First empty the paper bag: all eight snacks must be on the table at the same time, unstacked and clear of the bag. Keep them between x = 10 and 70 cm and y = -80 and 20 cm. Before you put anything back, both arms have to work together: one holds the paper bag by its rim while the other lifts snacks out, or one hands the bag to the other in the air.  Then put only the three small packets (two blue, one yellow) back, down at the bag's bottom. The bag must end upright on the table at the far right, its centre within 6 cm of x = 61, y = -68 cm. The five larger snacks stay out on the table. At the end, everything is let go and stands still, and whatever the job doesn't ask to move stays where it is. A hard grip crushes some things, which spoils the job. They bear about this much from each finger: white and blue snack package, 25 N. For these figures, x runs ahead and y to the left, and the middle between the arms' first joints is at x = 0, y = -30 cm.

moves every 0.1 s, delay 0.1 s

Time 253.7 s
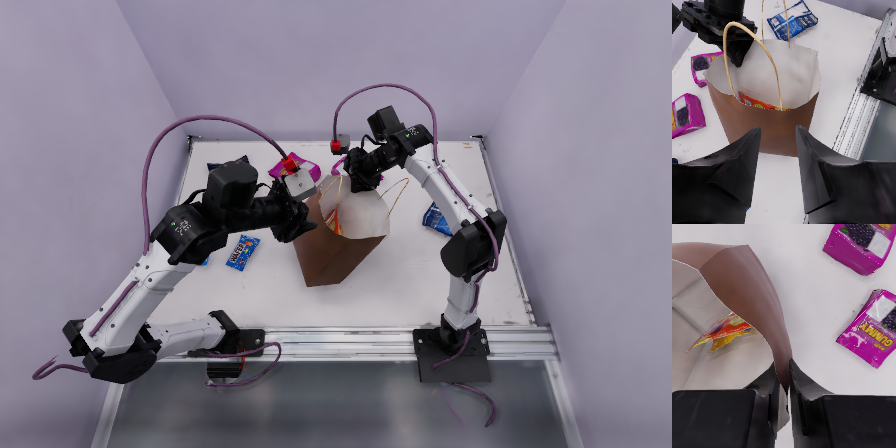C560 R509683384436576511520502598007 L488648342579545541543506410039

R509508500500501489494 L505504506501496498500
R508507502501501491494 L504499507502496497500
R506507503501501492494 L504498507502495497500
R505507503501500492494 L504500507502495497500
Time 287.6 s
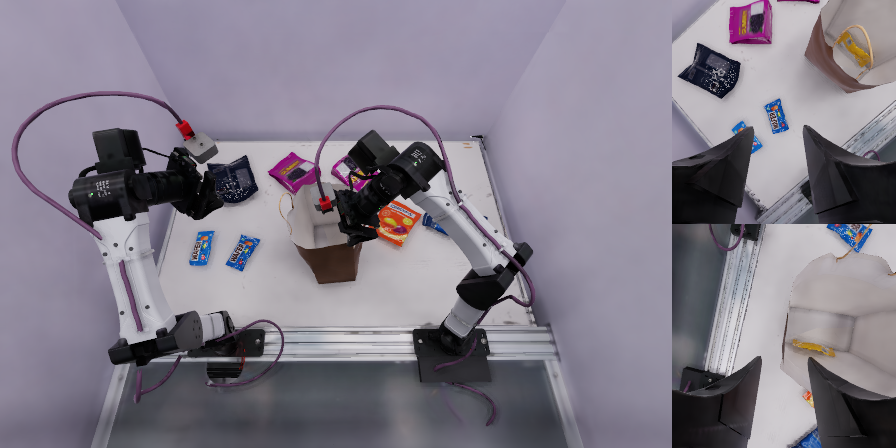C560 R503664338439576481472502596049 L434646355549563561575506434053

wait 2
R496514500499506503500
R493527498498511505500
R494525498499510505500
R490514501502511509500
R485505506505510512500
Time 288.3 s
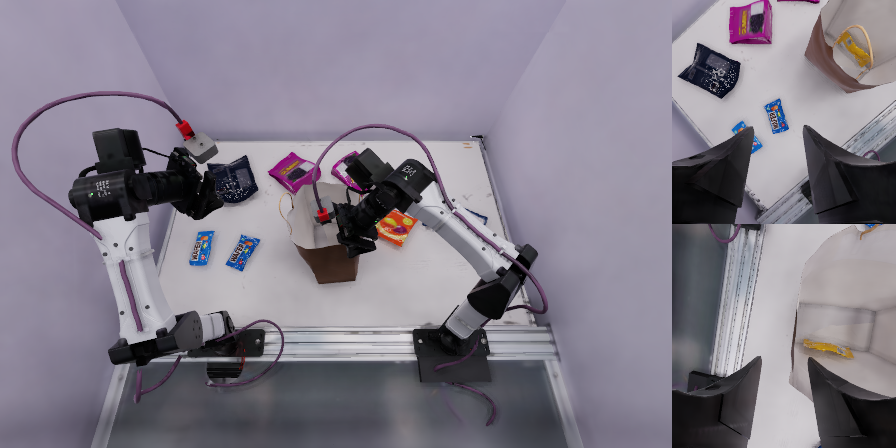C560 R503674336440577480477507597049 L434646355549563561575506434053

R489507504503509510500
R489508503503508508500
R489505505503507508500
R490505504503506507500
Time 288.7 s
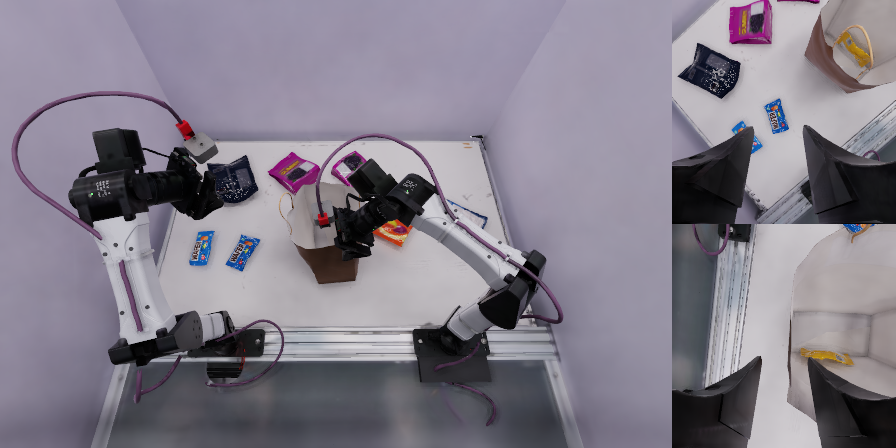C560 R501679336435574485483505598049 L434646355549563561575506434053

R493500503502505506500
R494498503502504506500
R495498502502504505500
R496501500502503505500
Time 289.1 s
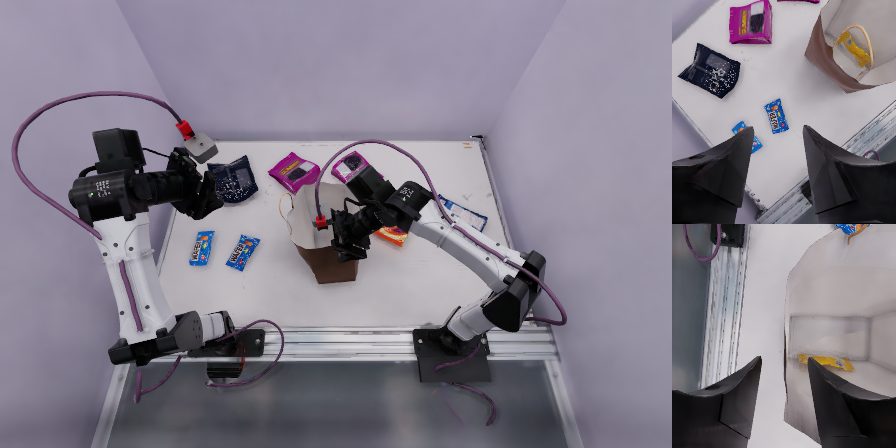C560 R499682337432573488486504599049 L434646355549563561575506434053

R496501500501503505500
R496501500501503505500
R496499500501503505500
R497496500502503504500
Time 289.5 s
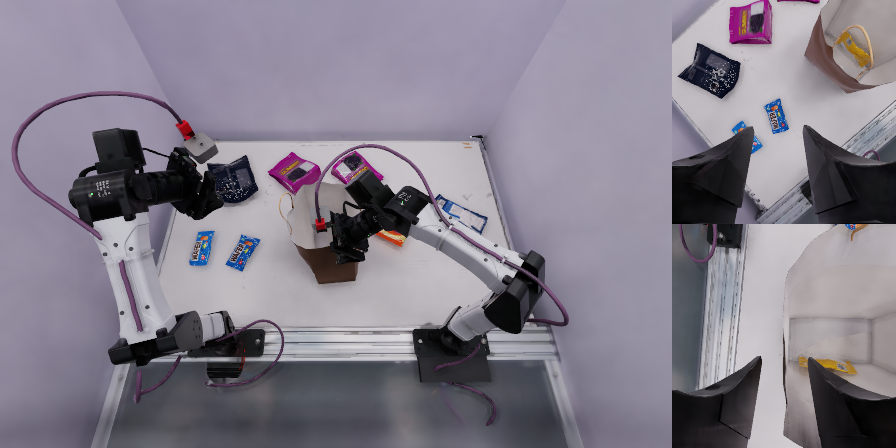C560 R498685337432572488487503599049 L434646355549563561575506434053

R498494499502503504500
R500494499501502503460
R501494500501502503460
R501494500501502503462
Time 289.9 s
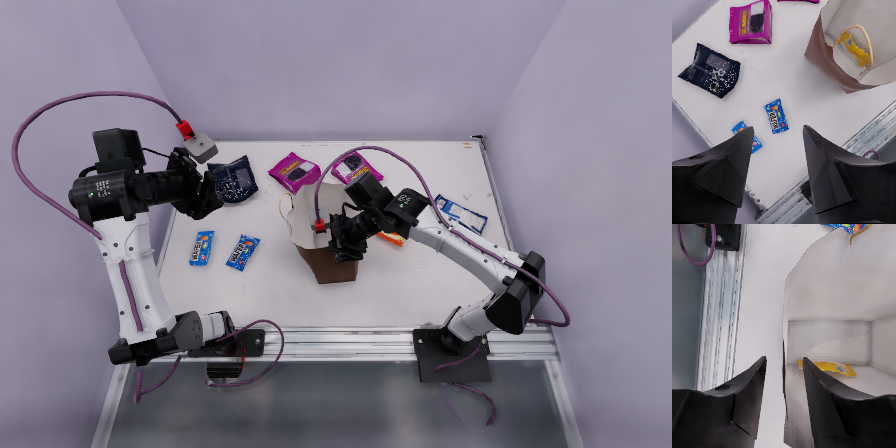C560 R497685337431571489487502599023 L434646355549563561575506434053

R501495500501502503491
R501495500500502503500
R501497499
R500497501
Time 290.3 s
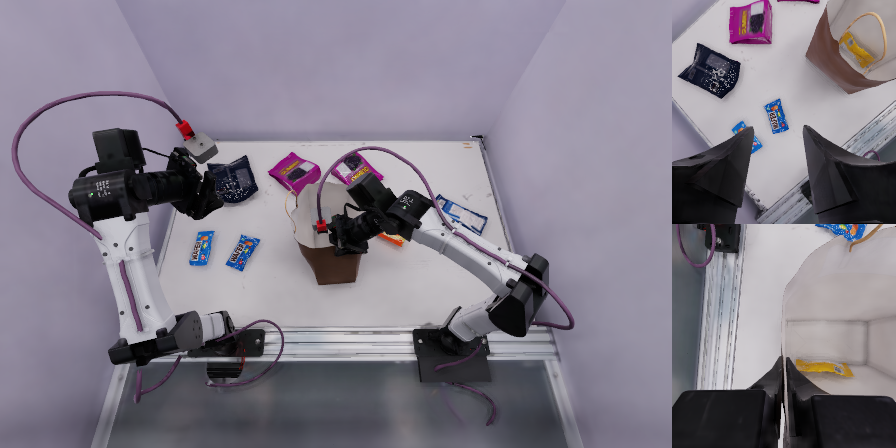C560 R498685336430570490488502599002 L434646355549563561575506434053

R499498501
hold
hold
hold
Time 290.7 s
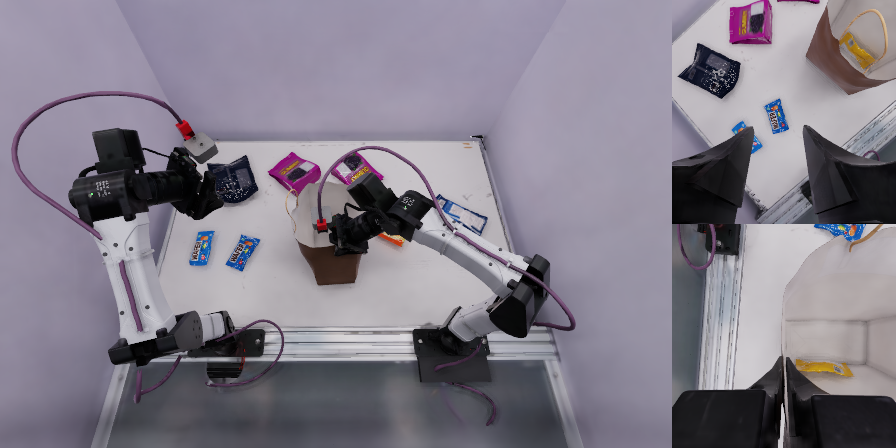C560 R497684336429570491489502599002 L434646355549563561575506434053

hold
R497486497500500500498
R494473494500501500498
R490467493500508497498
R485467493500514494498
R485482494499521489498
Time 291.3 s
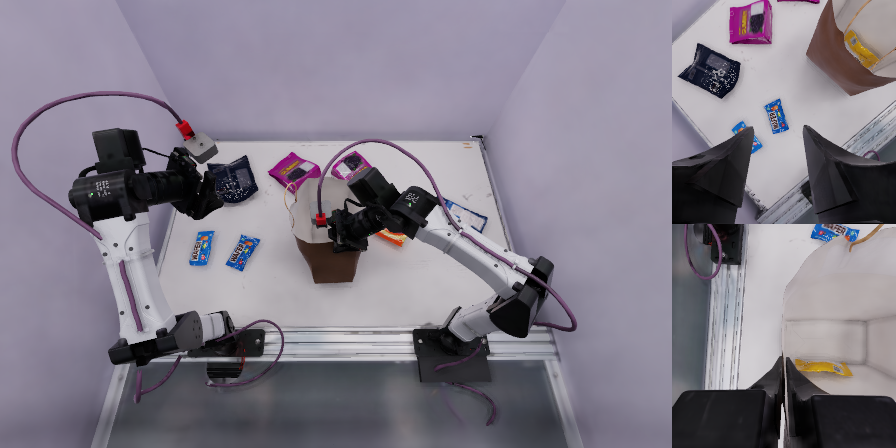C560 R496676335427568493492501600002 L434646355549563561575506434053

R487497498498526485498
R490505504497530483498
R491506507498531482498
R493505510498531482498
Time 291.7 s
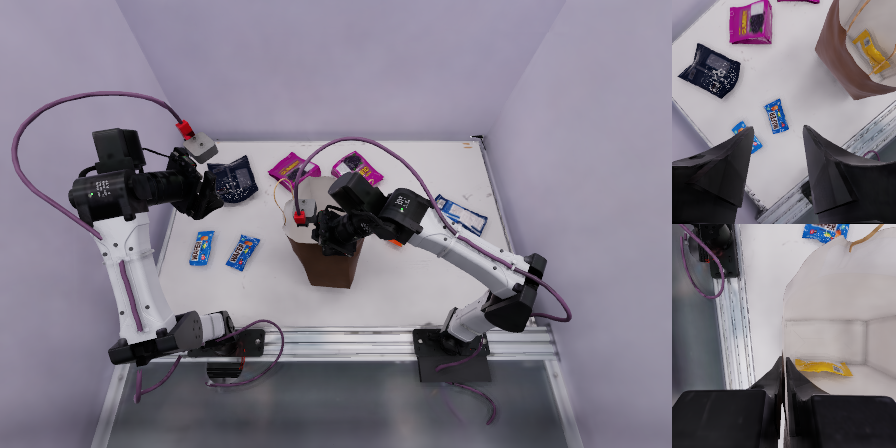C560 R490672332434575504510504599002 L434646355549563561575506434053

R495506510498530482498
R499510510497529480498
R502513510496528479498
R505515509495527478498
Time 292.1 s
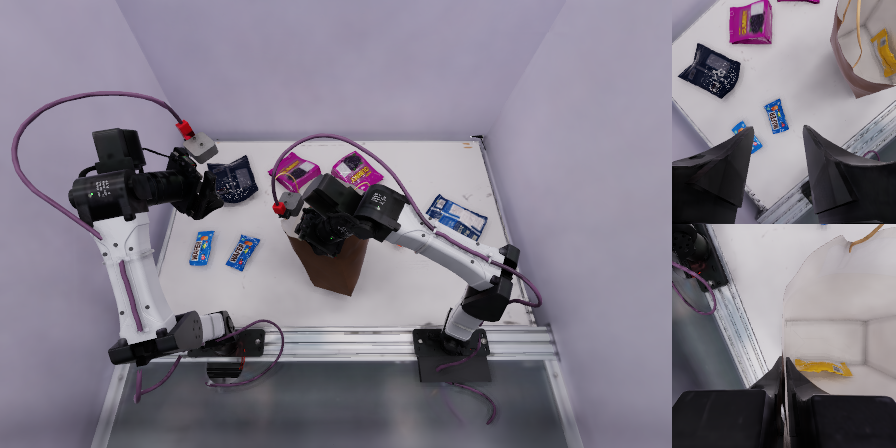C560 R486672333446583515534505594002 L434646355549563561575506434053

R507517508494527477498
R508516508498527482498
R507515507502527488498
R508513507508526494498
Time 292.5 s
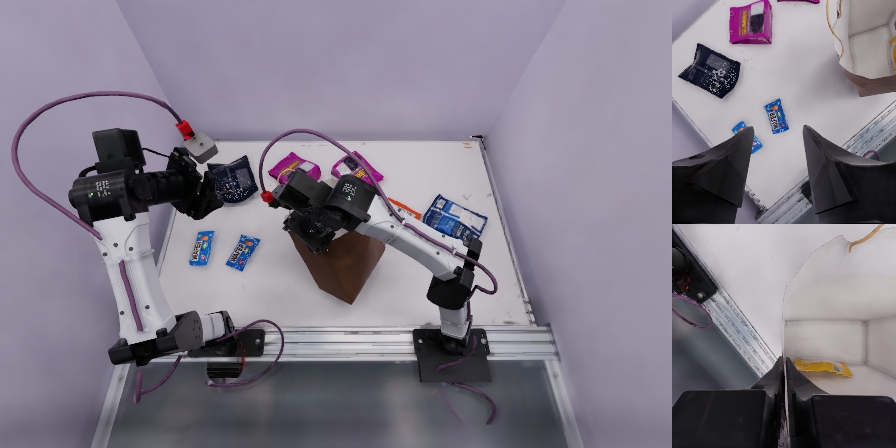C560 R483675336462590520556505583002 L434646355549563561575506434053

R504509510512526500498
R500506513516526504498
R496496517520526510498
R492489520522526512498
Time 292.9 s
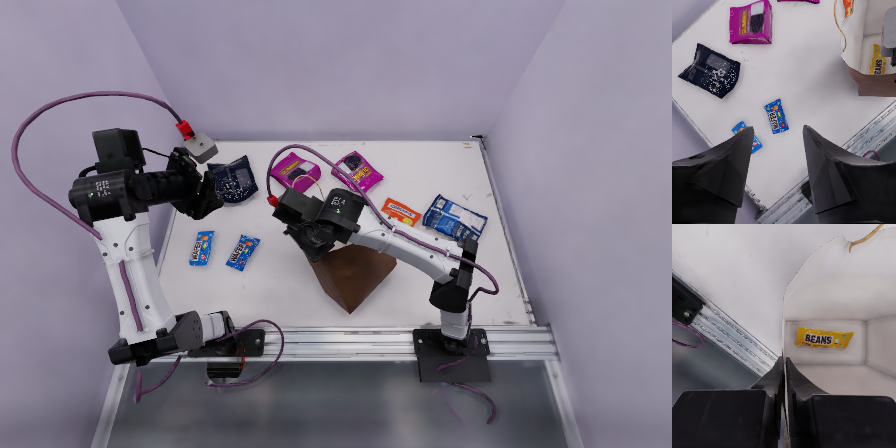C560 R484682336471591531572500569002 L434646355549563561575506434053

R492488521522527512498
R491490522521529509499
R493494521519530507499
R495496521518531504499
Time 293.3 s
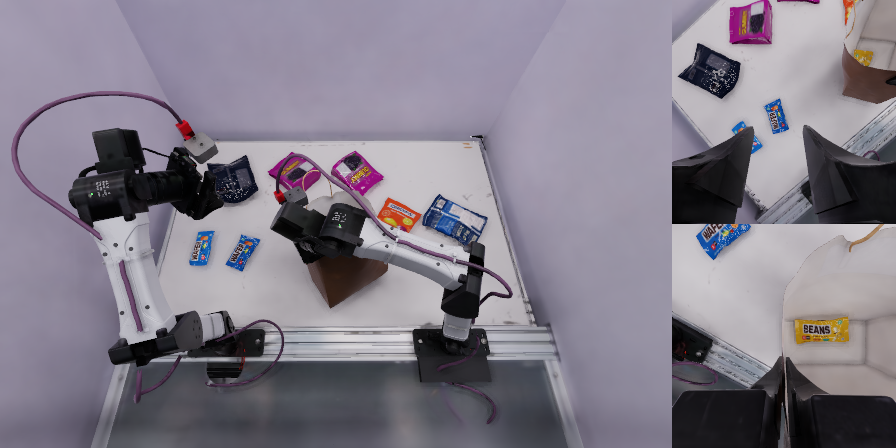C560 R481680338470582549586500551002 L434646355549563561575506434053

R495500521516532501499
R495505521515532499499
R498507518513529497499
R505506514512524495499
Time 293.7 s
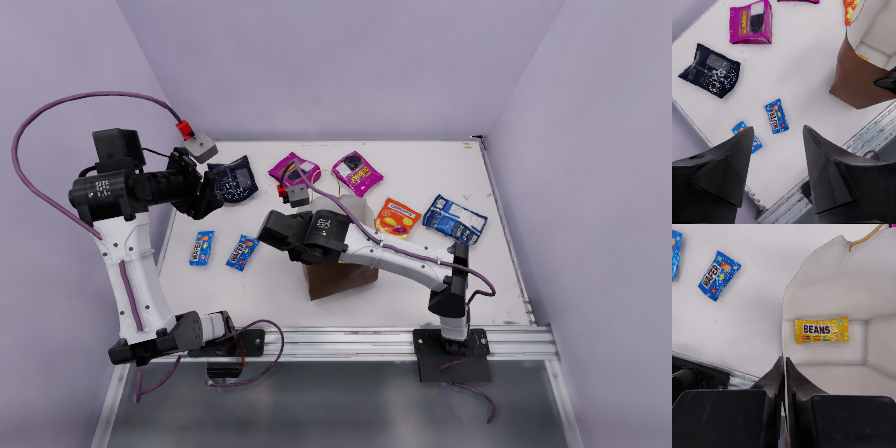C560 R477681342480575563596503527002 L434646355549563561575506434053

R510504511511517494499
R511503509510511494499
R512505508509508494499
R510507507508506493499
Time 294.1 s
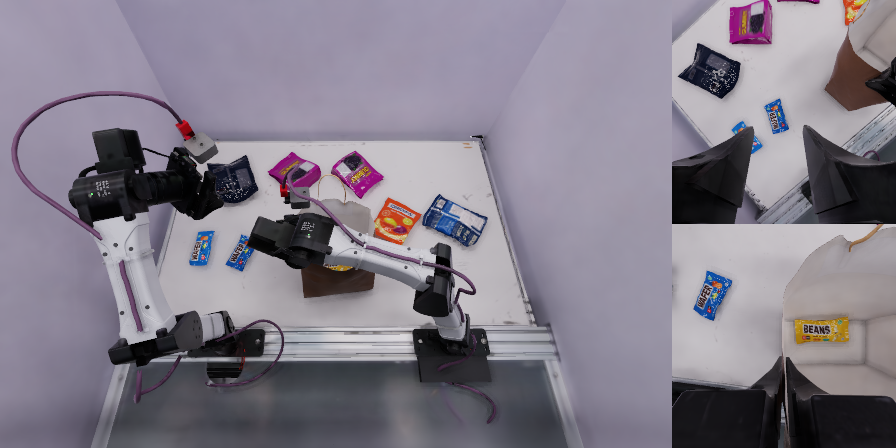C560 R476683343489573567599504512002 L434646355549563561575506434053

R510507506508504492499
R508503506508503493499
R508503506508502493499
R507502505508502493499
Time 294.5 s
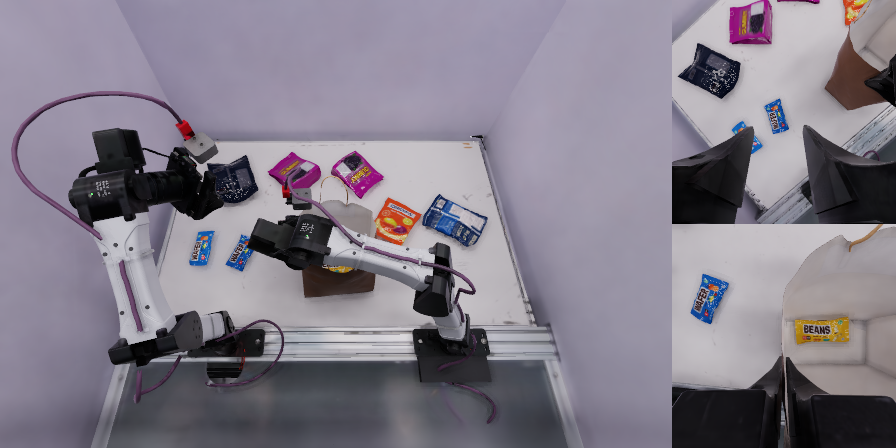C560 R477684344491573568599503510002 L434646355549563561575506434053

R507502505508502493499
R507500505507502493498
R507500505507502493498
R507501506506501494498
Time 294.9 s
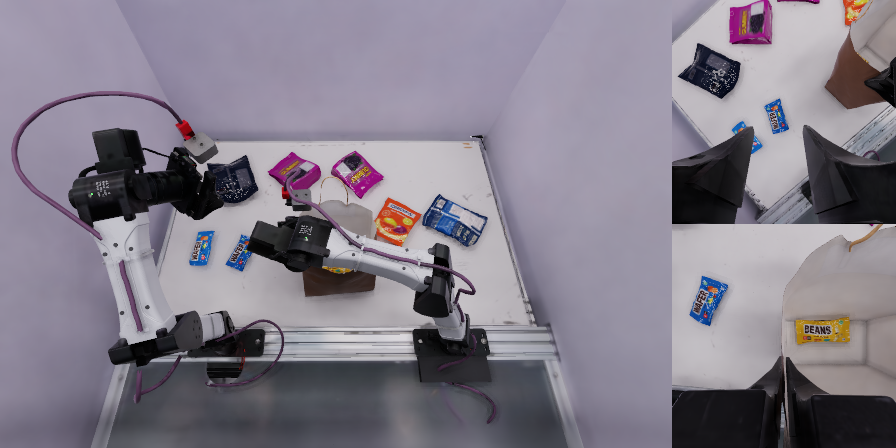C560 R477684344492572569600502509002 L434646355549563561575506434053

R506501506504501495499
R504500504503501497498
R503500502502500497499
hold
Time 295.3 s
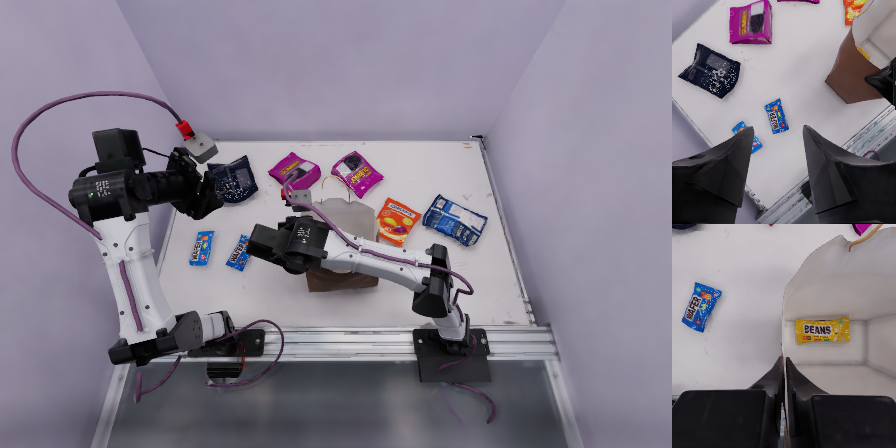C560 R478684345496569573600498508002 L434646355549563561575506434053

hold
hold
hold
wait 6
R499499499499500501534
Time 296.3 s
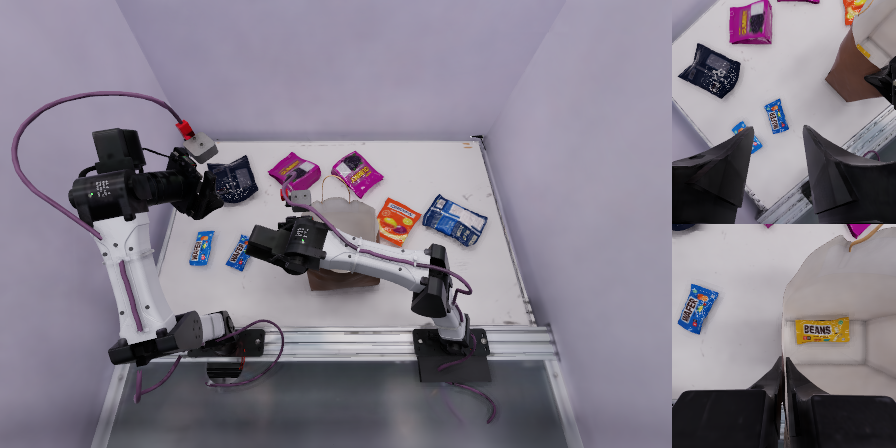C560 R479685345497568573600497508002 L434646355549563561575506434053

R499499500499500501534
R499500500499500501529
hold
R499502500
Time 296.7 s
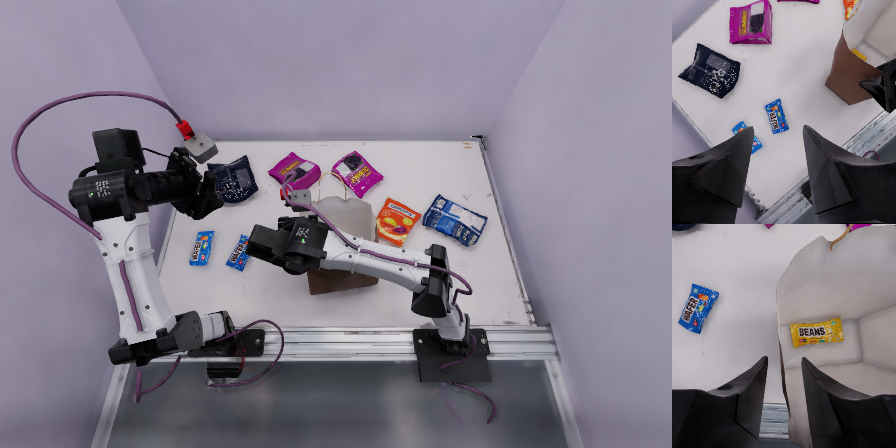C560 R479684345497568573600496508035 L434646355549563561575506434053

R500502500
R500502500
R501487498502500500500
R502472497504500500500
R502469497505500501500
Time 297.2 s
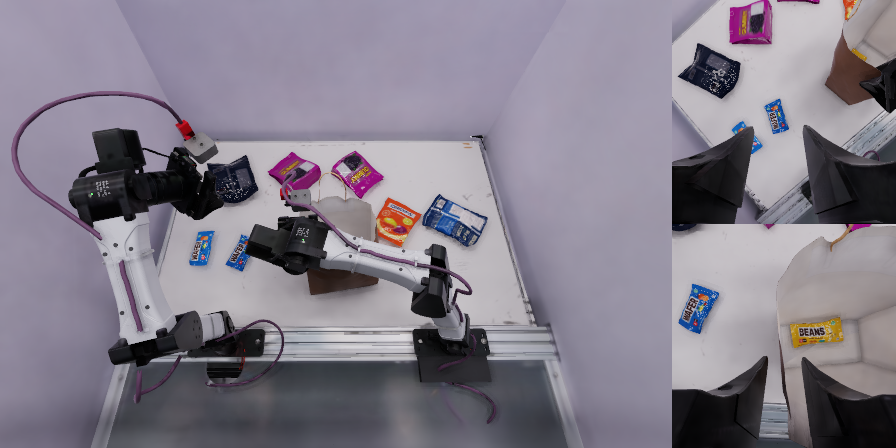C560 R479683345496568573600497508035 L434646355549563561575506434053

R509463497505498500505
R518463499505496497505
R519468501504496497500
R527467506502491498500
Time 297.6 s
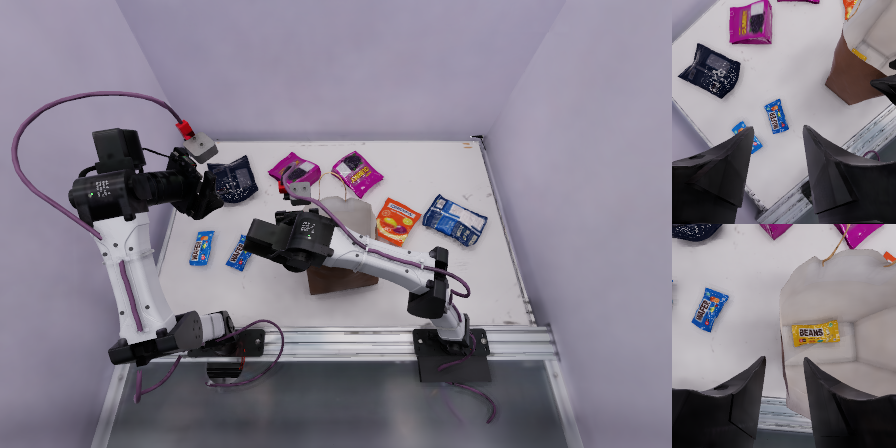C560 R479674344493566575599498511040 L434646355549563561575506434053

R537469509499486498500
R539468510497486500500
R539462513495484503500 L514503498499506500514
R535465512494481504500 L529507496498512501514
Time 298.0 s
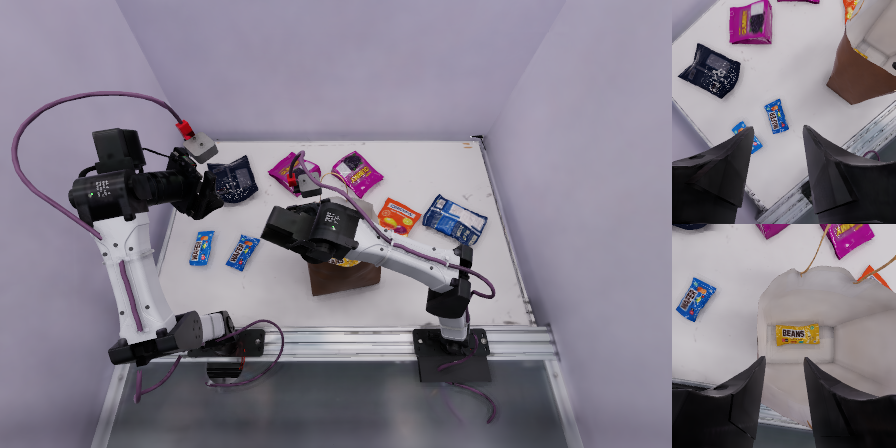C560 R488667346489568573597493521040 L434646355549563560575506434055

R527480508493481501500 L534508496497513502511
R529486508493480500509 L534511496496512502500
R530485508494480501509 L529514498495510503500
R533486508494480501507 L528516500495510504500
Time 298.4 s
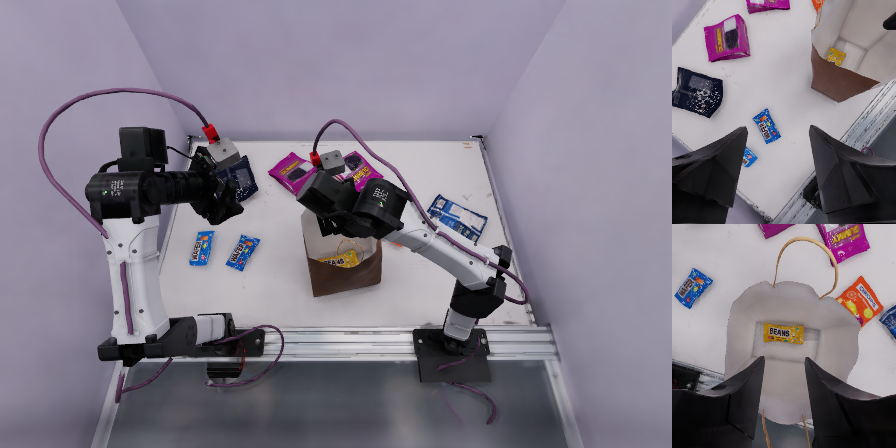C560 R499661350480573566594494535045 L447646352559563550561506421066

R537484510496481503500 L530517501495510505500
R537485509498481504500 L531518503495510505500
R536489508499481504500 L531520505494510505500
R535489509500481504500 L531521506494510505500
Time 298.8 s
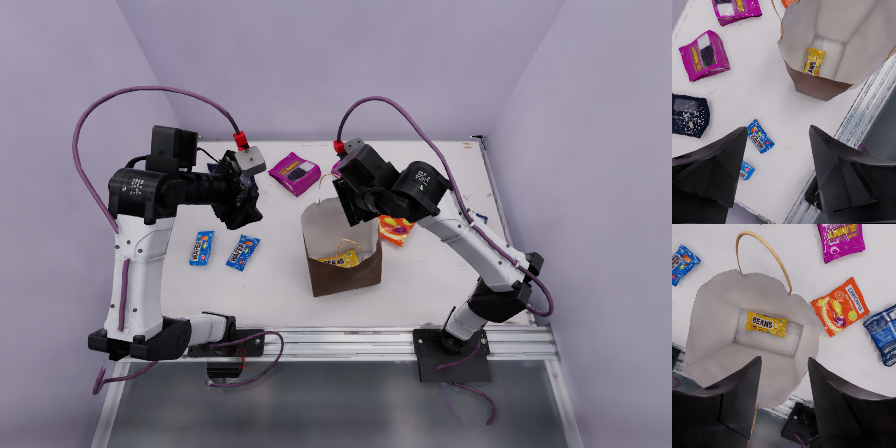C560 R513658354474577558588495547049 L458648349565565539547505412066

R533489511500481505500 L532520506494510505500
R532490512501481505500 L532519505495510505500
R533491512501481505500 L534518504495511505500
R532491510501480504500 L534516505496511505500
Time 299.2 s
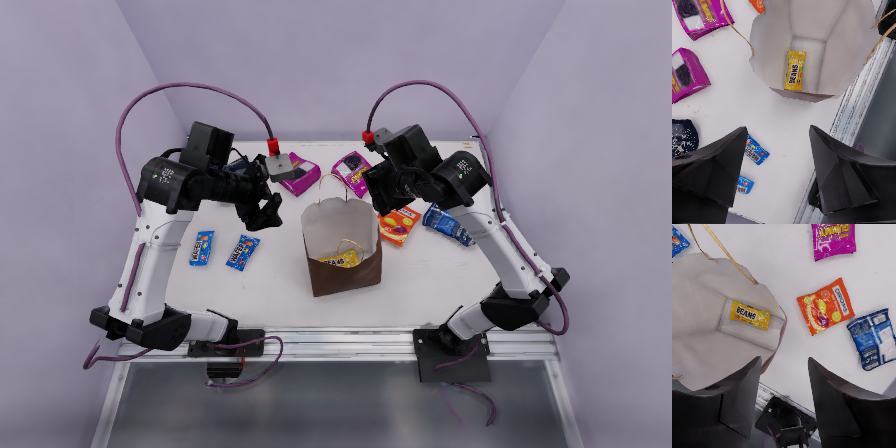C560 R527656359468578553583496556049 L470652348568569525533502406066

R530490508501481504500 L532513505497511505500
R519492502501483504500 L523509506499507504500
R514489500502484505500 L518508506500505503500
R510489500502485505500 L514507505501505503500
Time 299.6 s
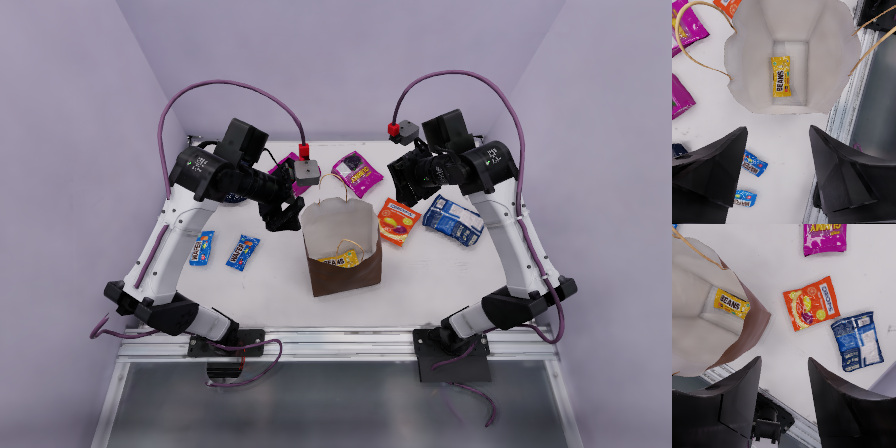C560 R539656364463580548577497564049 L480655347569572513521498402066

R510488501502487505500 L515506505501505503500
R510490503502489505500 L515506506501505503500
R506494503501490504500 L512508506500504503500
R503496502500491504500 L509507506501503503500
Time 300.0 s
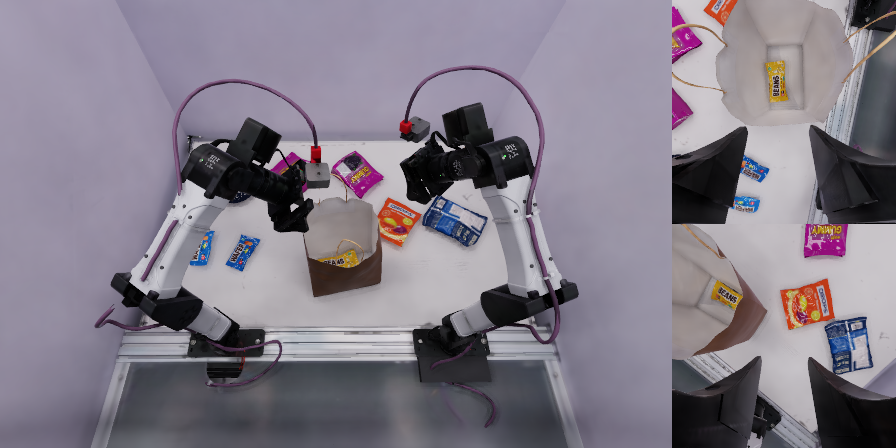C560 R544654364458579545571498570049 L485656346569572508515497401066

R502495502501492504500 L508506506501503503500
R502494502501493505500 L508506505501503503500
R502493502502494505500 L508506506501503503500
R502493503502494505500 L507508505501503503500
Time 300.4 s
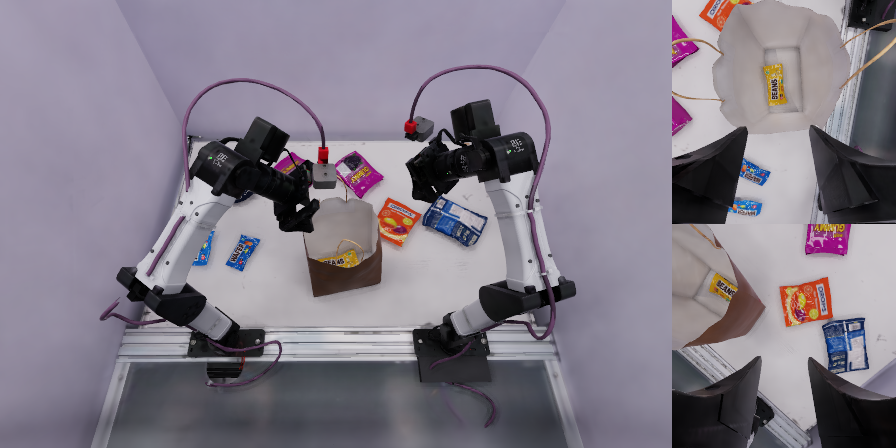C560 R547655365456579542568498573049 L487656346569572506512497401066

R499494502501495505500 L504507505501502503500
R496494502501496505500 L502506505501502503500
R495495501501497505500 L501505506501501503500
R494494501502497505500 L500505506501501503500
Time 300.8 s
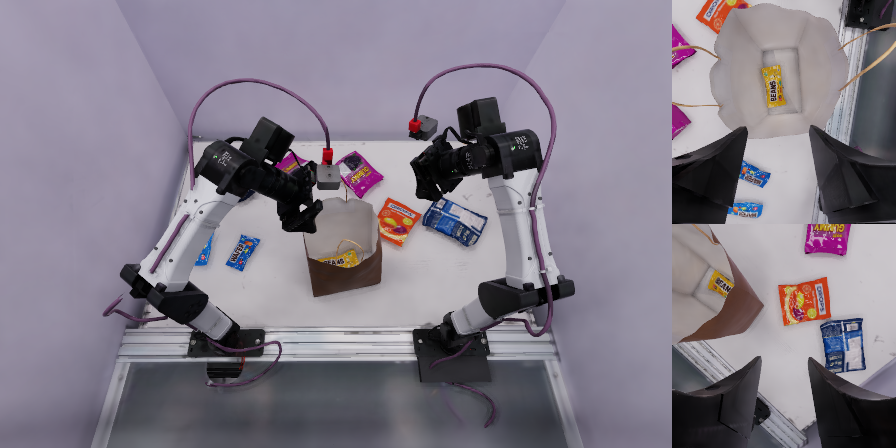C560 R549654366455579541567499575049 L489656346569572505510496401066

R494494501502497505500 L499506505501501503500
R495494501502498505500 L499507504501501503500
R495494501502498504500 L499506503
R497495501502499503500 L498506502
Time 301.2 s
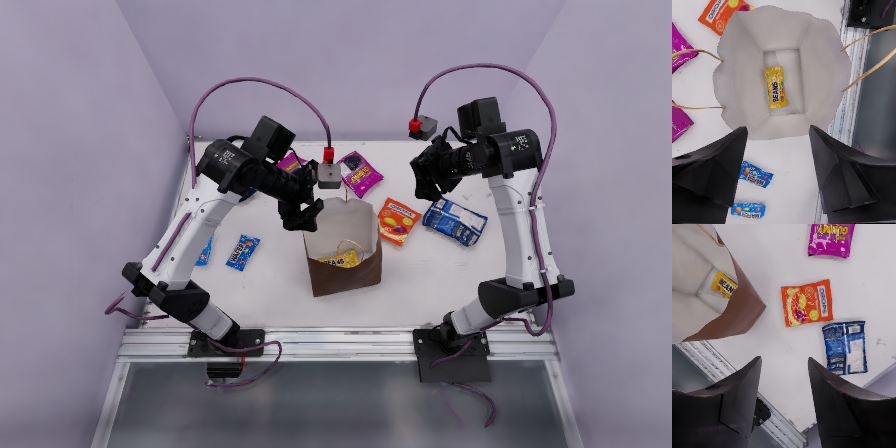C560 R548654365453579540565500576049 L489657347569573505510497401066

R498496502 L498504501
R499496502 L499503500
R500497502 L499503499
R500498501 L500502499
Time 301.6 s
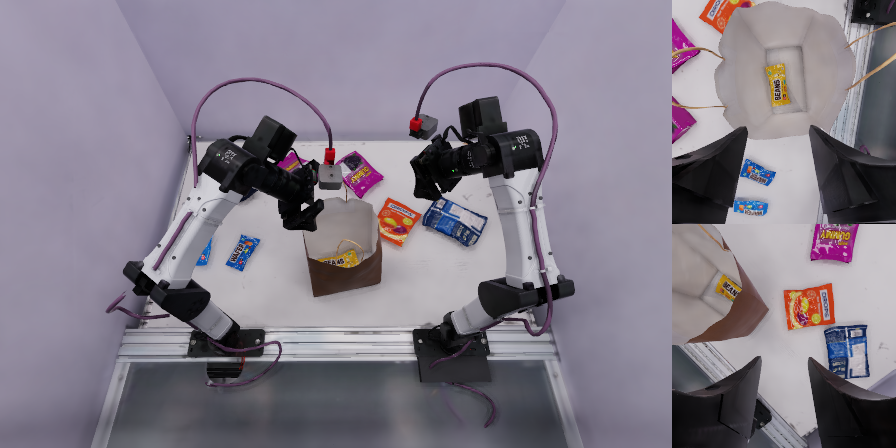C560 R547653366451577540565501576049 L489657348567574505509499400066

R500498500 L500502499
L500502499
L500502499
L500502499
